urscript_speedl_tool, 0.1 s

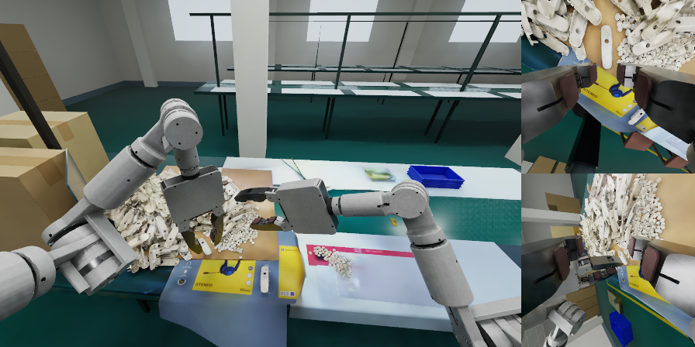R -42 499 525, -77 47 43, 40 88 -23, 101. L -180 598 468, 0 100 0, 85 -1 53, 50. Base. Camera 662, 0 55 83, 100 0 0

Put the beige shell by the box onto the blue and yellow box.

speedl(in_tool([0.000, 0.000, 0.000, 0.00, 0.00, 0.00]), a=5) # right
rq_move(0) # right
speedl(in_tool([-0.025, -0.017, 0.053, 0.02, 0.01, 0.07]), a=5) # left
rq_move(136) # left
set_base([0.000, 0.000, 0.00])
